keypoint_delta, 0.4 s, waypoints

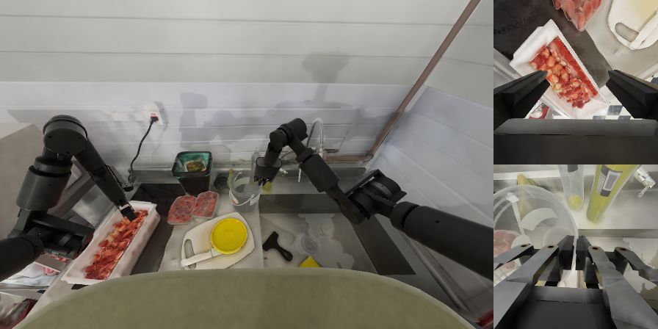R 80 571 514, -5 94 34, 100 5 0, 4. L -432 530 323, -1 100 -6, 75 -3 -66, 78. Base. Camera 937, 1 66 75, 100 -1 0

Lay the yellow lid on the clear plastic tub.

R500503499468498501531501501 L500500500500500500500500500 B500500500
